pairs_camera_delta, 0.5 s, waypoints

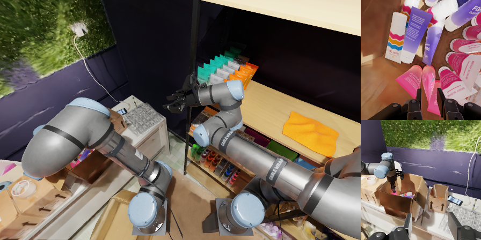R -61 -80 691, -87 9 48, 25 -76 60, 55. L -685 252 966, -6 64 77, 100 7 2, 26. Camera 1097, 0 -62 -78

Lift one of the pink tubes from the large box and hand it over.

R: position x=+0 y=+6 z=+8 grip=-1 | L: position x=+0 y=+19 z=+21 rotation rx=+0.2 ry=-1.9 rz=-0.8 grip=+1
